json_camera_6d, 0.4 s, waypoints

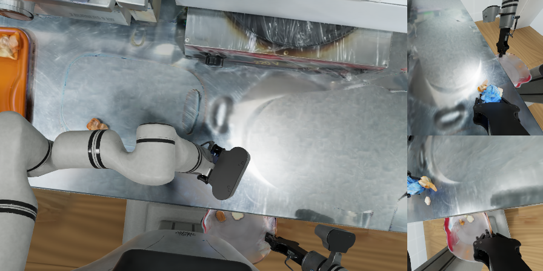R 181 275 884, -50 -17 85, 81 25 53, 4. L 36 73 780, 33 16 93, -46 89 1, 37. Camera 808, 4 2 -100
{"right": {"position": [0.181, 0.275, 0.884], "rotation": [0.299, -0.954, -0.012, 0.812, 0.247, 0.529], "gripper": 0.004}, "left": {"position": [0.036, 0.073, 0.780], "rotation": [0.826, 0.431, -0.362, -0.460, 0.888, 0.008], "gripper": 0.037}}

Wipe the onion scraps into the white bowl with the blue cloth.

{"right": {"position": [0.181, 0.275, 0.884], "rotation": [0.299, -0.954, -0.011, 0.812, 0.248, 0.528], "gripper": 0.000}, "left": {"position": [0.056, 0.083, 0.779], "rotation": [0.676, 0.641, -0.363, -0.689, 0.725, -0.005], "gripper": 0.000}}
